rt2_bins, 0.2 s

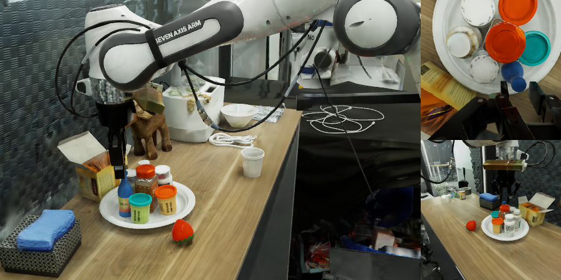R 684 -61 116, 0 0 -100, -36 93 0, 26. Camera 286 742 569, 22 -89 -40, -97 -24 0

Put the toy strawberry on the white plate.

0 123 130 147 128 127 125 175
